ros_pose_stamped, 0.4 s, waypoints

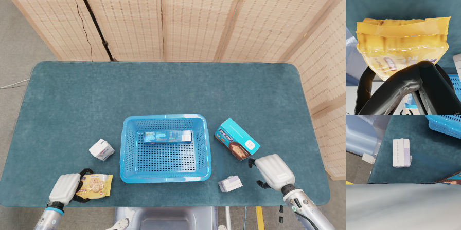R 298 -320 151, -13 32 -94, 93 36 -1, 46, tips -20 92 120, -34 130 136, -34 78 85, -46 79 69, -62 78 62. L 242 302 40, 4 -64 -76, 100 6 0, 89, tips 26 78 132, 38 152 133, 37 79 83, 48 81 66, 63 82 57. Camera 230 -16 856, 38 -1 -93, 3 -100 2
right_pose: {position: {x: 0.2982, y: -0.3204, z: 0.1506}, orientation: {x: -0.556, y: -0.812, z: -0.096, w: 0.147}}
right_gripper: {position: 0.0463}
right_thumb: {thumb_x: -0.0203, thumb_y: 0.0916, thumb_z: 0.1201}
right_index: {index_x: -0.0341, index_y: 0.1304, index_z: 0.1359}
right_middle: {middle_x: -0.0344, middle_y: 0.0781, middle_z: 0.0854}
right_ring: {ring_x: -0.0465, ring_y: 0.0789, ring_z: 0.0694}
right_little: {little_x: -0.0619, little_y: 0.0783, little_z: 0.0619}
left_pose: {position: {x: 0.2421, y: 0.3018, z: 0.0399}, orientation: {x: 0.644, y: 0.683, z: -0.235, w: 0.250}}
left_gripper: {position: 0.0887}
left_thumb: {thumb_x: 0.0264, thumb_y: 0.0779, thumb_z: 0.1318}
left_index: {index_x: 0.0378, index_y: 0.1525, index_z: 0.1333}
left_middle: {middle_x: 0.0373, middle_y: 0.0789, middle_z: 0.0831}
left_ring: {ring_x: 0.0476, ring_y: 0.0811, ring_z: 0.0656}
left_little: {little_x: 0.0631, little_y: 0.0817, little_z: 0.0570}

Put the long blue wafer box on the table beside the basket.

right_pose: {position: {x: 0.2981, y: -0.3203, z: 0.1508}, orientation: {x: -0.556, y: -0.813, z: -0.095, w: 0.146}}
right_gripper: {position: 0.0533}
right_index: {index_x: -0.0341, index_y: 0.1302, index_z: 0.1359}
left_pose: {position: {x: 0.2418, y: 0.3026, z: 0.0465}, orientation: {x: 0.646, y: 0.684, z: -0.233, w: 0.247}}
left_gripper: {position: 0.0962}
